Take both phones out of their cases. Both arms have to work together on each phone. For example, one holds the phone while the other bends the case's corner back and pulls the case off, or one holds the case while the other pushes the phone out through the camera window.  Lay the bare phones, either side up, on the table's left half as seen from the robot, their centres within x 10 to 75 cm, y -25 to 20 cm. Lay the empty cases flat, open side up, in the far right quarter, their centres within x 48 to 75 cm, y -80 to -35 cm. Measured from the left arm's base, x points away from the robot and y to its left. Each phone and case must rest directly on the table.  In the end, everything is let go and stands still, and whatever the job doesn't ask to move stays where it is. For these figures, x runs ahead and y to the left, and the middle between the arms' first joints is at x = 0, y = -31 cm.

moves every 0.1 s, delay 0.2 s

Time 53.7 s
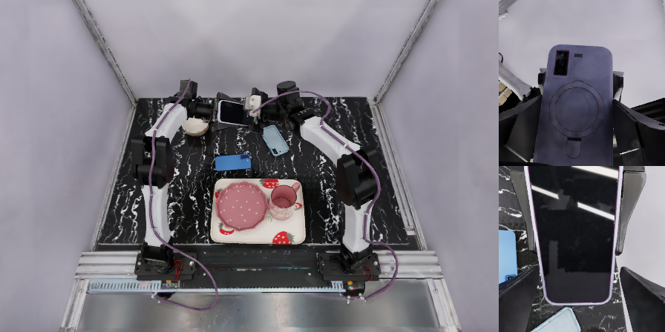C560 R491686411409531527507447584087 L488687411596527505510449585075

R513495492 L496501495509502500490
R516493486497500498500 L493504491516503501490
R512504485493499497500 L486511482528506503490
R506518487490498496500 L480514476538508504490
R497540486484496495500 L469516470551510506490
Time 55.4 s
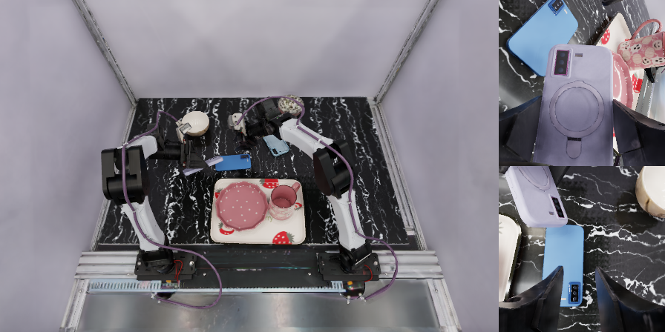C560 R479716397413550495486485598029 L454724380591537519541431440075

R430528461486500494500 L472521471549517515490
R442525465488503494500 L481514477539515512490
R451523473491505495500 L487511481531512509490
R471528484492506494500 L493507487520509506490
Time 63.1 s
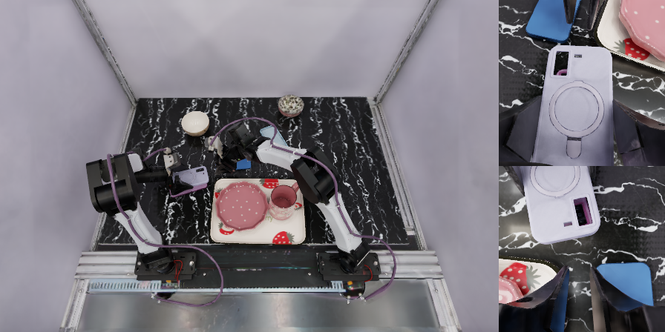C560 R464731381416553494494502600028 L441731374589537528532495405075

R548379557565509539528 L538466508428486485490
R545380543563508535523 L539464509423484486490
R544386530559507530511 L540459509421483487490
R532400521550505524500 L540456510420482489490
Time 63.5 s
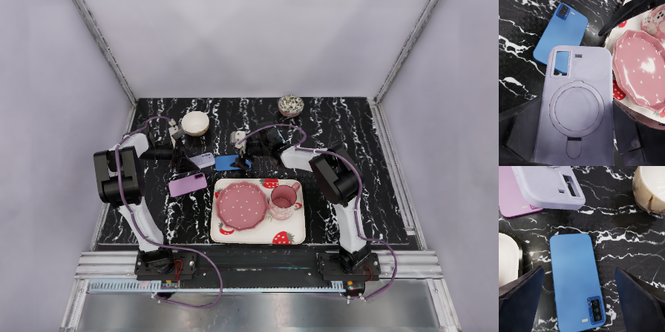C560 R478723392408536515506476597076 L448721382591537520535460416075

R521413516541504519500 L541454511419482490490
R510428513533502514500 L540455512419482492490
R507442510526501511500 L539455515418482493490
R506450510522501509500 L536460515421482495490
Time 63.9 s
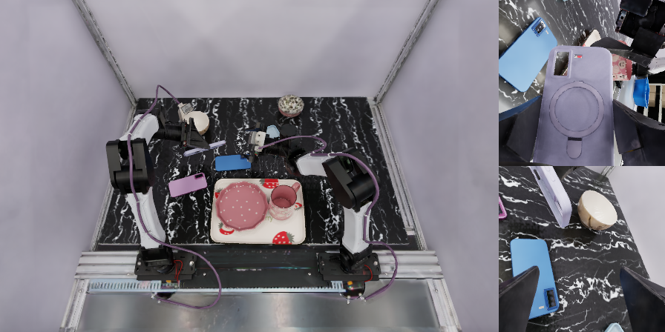C560 R489706397405510529520447583087 L460707392593535510536412468075

R506454510519501508500 L533463515423483497490
R507456510518501508500 L527471512433485498490
R507457510517501507500 L522477510442488499490
R506459509516501507500 L516487504455491500490
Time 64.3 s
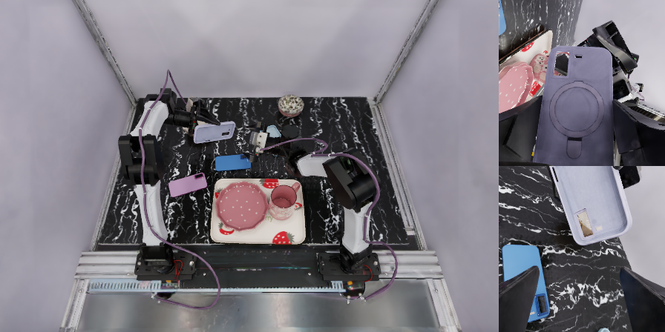C560 R489703397405506529521443579087 L469695400595532504529410531075

R503465506514501506500 L512492501466494501490
R500473504511500505500 L509498498476497501490
R498483502507500503500 L508500496484499502490
R498491502503500502500 L507502495488500502490
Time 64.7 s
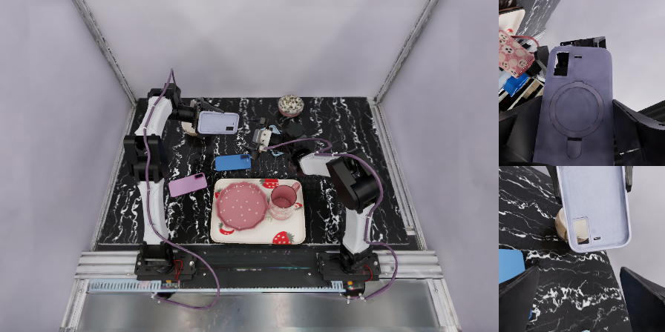C560 R491696399405499531524436573087 L472690404595530502523426563075

R499495502 L507503494490501502490
R499498502 L507503494492501502490
L507504495493501502490
R499503501 L506504495494501502490
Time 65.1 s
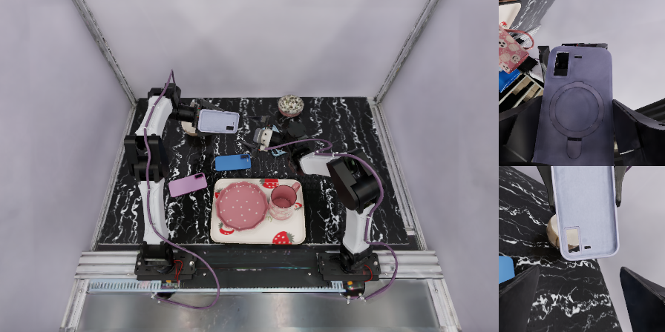C560 R491692399405495530526433569087 L473689404595530501521430568075

R500504500 L503504497495501502490
R500504500 L500504499497500502490
R500504500 L498503500
R500504500 L498502500
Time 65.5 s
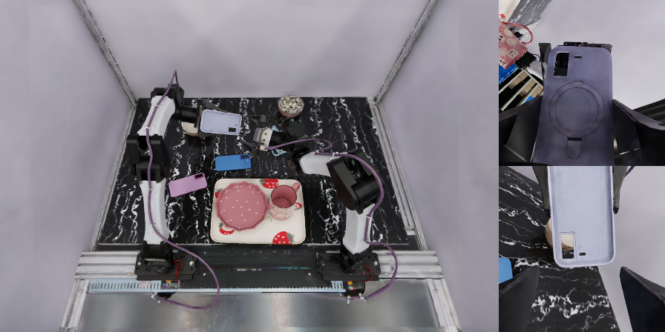C560 R491692399405495530526432569087 L475689403595530498522434572075

R500504500 L498502500
R500504500 L499502499
R500504500 L499501499
R500504500
R499504500
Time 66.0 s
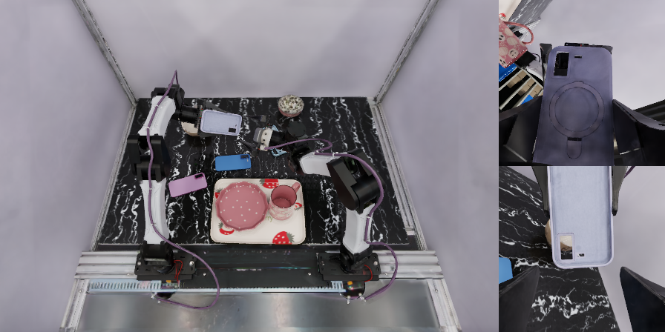C560 R491692399405495530526432569087 L475690403595531498523435573075

R500504500
R500503500 L500498499
R500502500 L500497500
R500502500 L500496500
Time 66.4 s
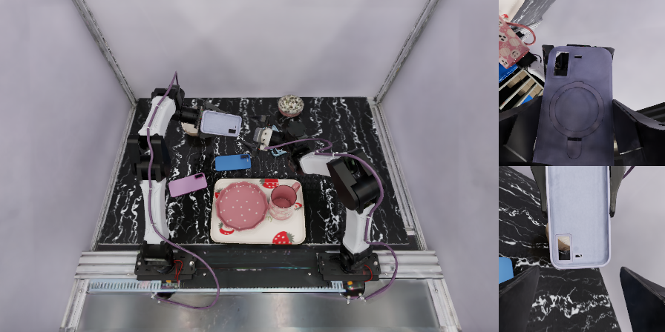C560 R491692399405495530526433570087 L475691403595532497523436573075

L500496500
L500496500
L500496499
L500496499
L500496499
L500497499
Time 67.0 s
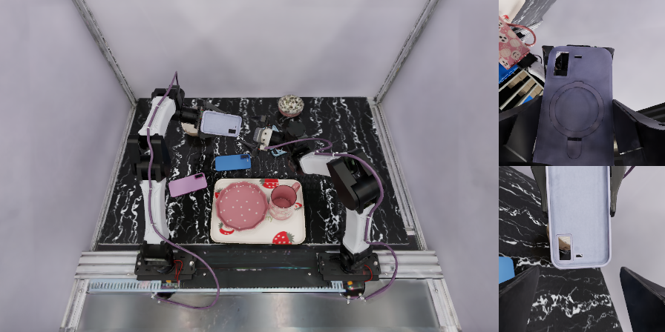C560 R491692399405495530525433570087 L475691403595532498524436573075

hold
hold
hold
hold
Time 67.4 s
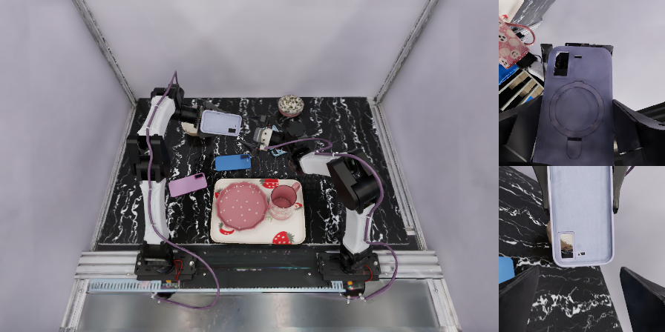C560 R491692399405495530526433570087 L475690403595532498524435572075

R499498501501500500500
R499495502502500501500
R498495502 L502501500
R498494502 L504501499500501500490
R498495501 L510500496500503500490
R497496500 L514499494500504499490
R497497499 L520498492501505499490
R497497499 L522498490501506499490
R498499499 L517499493501505499490
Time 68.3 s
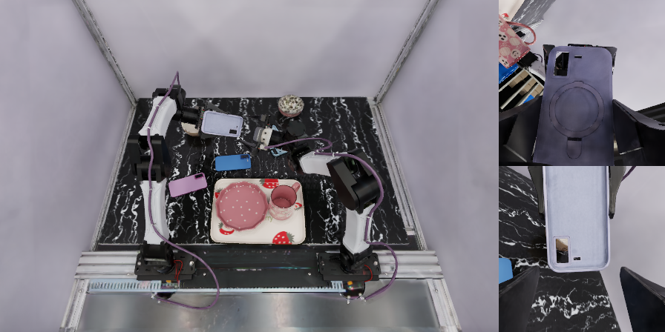C560 R490691399405495530526433570087 L477690402595532496525435572075

R499501499500500500500 L512499495500503499490
R499501499 L505499498
L502499500
hold
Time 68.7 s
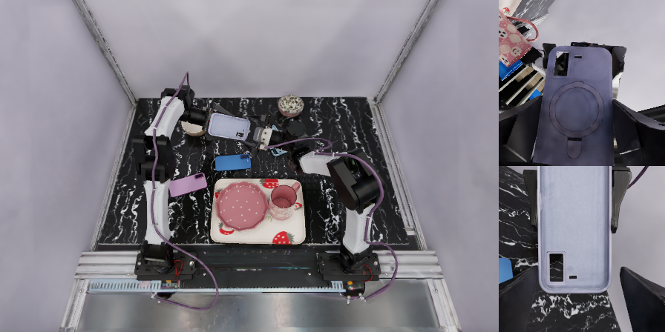C560 R490691399405495530526433570087 L482690399594532491529435571075

hold
hold
hold
hold
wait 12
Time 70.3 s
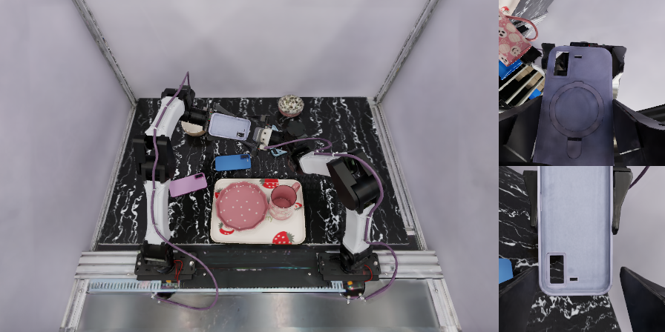C560 R490691399405495530526433570087 L482690399595531491528435571075

R500501500500500500460
R500501500500500500460
R500500500501500500460
R500500500501500500460
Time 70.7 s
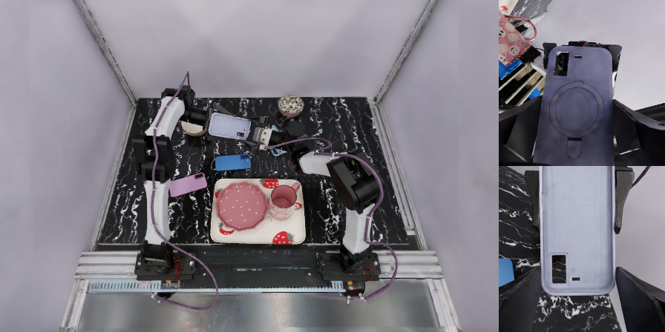C560 R490692399405495530526433570076 L483690399595531491528435571075

R500500500501500500460 L500501500500500501514
R500500500501500500460 L500501500500500501513
L500501500500500501513
hold
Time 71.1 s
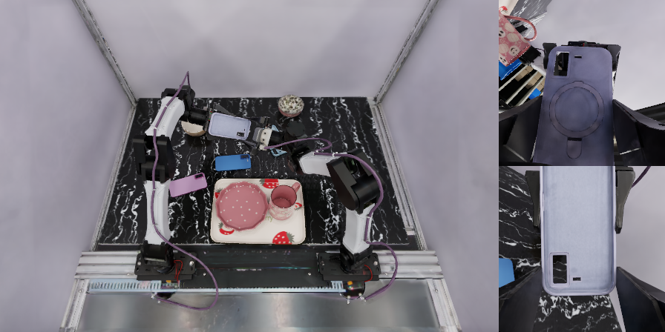C560 R490692399405495530526433570075 L483690399595531491528435571080

hold
hold
hold
L494501504500498501500
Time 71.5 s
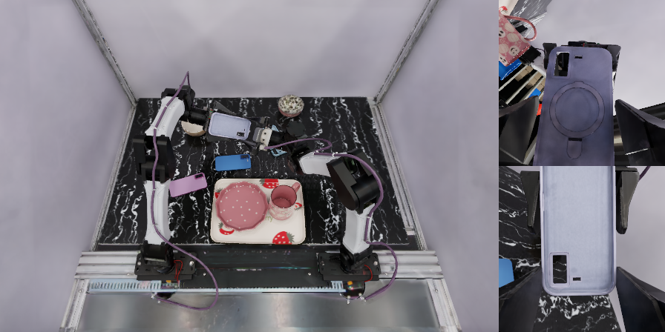C560 R490692399405495530526433570075 L483690399595531491528435570087

L487501507500497501500
R500500500 L475501512500493501500
L462502518500490501500
R507499502497503500490 L463505516499490501500
R514498503494505500490 L471505512499493501500
R529498505487511500490 L487505505499497501500
R542494508482517500490 L496505501
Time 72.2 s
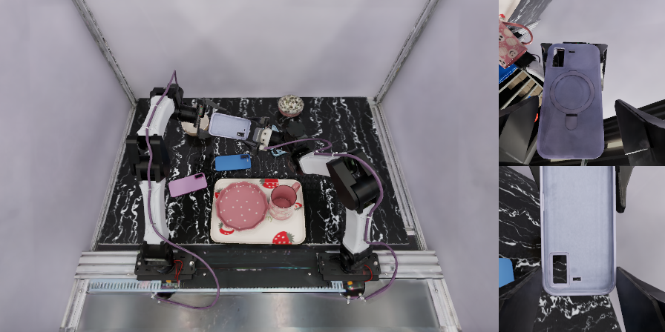C560 R490692399405495531526433570075 L473689404595531500521434572087

R561493512474525502490 L500505499
R576493516469532503490 L501505499
R585508518463538504490 L500505499
R588525517458541504490 L500506499
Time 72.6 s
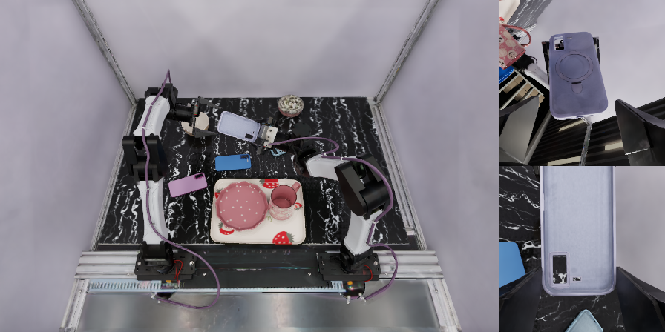C560 R501694400410503544535444575075 L470688405595531502520434573087

R589541516456543504490 L500505499
R590550513455545504490 L500505500
R591554511456546504490 L500505500
R591553509457548504490 L500505501
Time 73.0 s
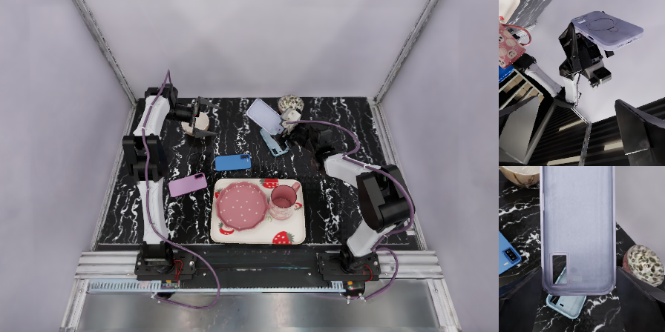C560 R525699407433521571565470570075 L470688404595531502520434573087

R584546510463546504490 L501505501
R577545511467544503490 L501505501
R563548506472536502490 L501504501
R552547501476530501490 L500503501
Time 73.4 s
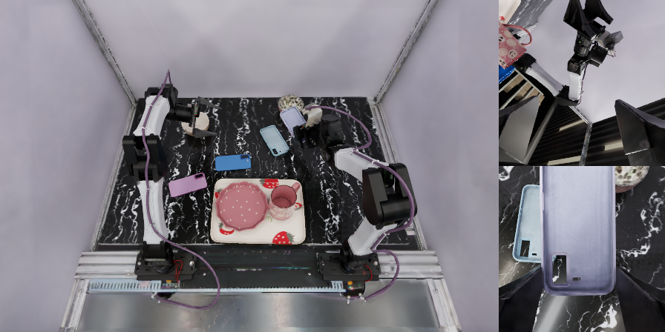C560 R551715412468551580590492542075 L470689404595531502520434573087

R535537499484521501490 L500503501
R523526501491514502490
R513518504497509502490
R509514505500506502490
